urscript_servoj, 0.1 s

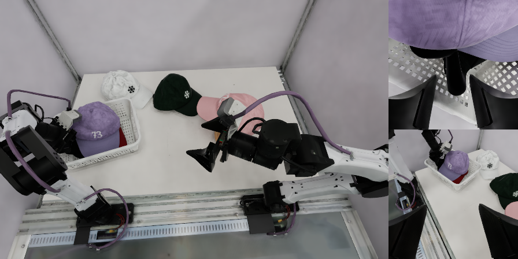R joints 84 43 58 -20 24 2, 94 -38 368, 49 87 -9, 87 -49 0, 87. L joints 37 92 66 -53 18 78, 263 484 93, 35 -14 -92, -64 -76 -13, 52. Camera -190 -9 841, 55 -3 -84, -7 -100 0
servoj([1.4704, 0.7464, 1.0036, -0.3574, 0.4180, 0.0402]) # right
rq_move(0) # right
servoj([0.6508, 1.5997, 1.1553, -0.9259, 0.3210, 1.3545]) # left
rq_move(101) # left

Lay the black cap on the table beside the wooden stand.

servoj([0.6341, 1.6147, 1.1336, -0.9047, 0.3335, 1.3339]) # left
rq_move(99) # left
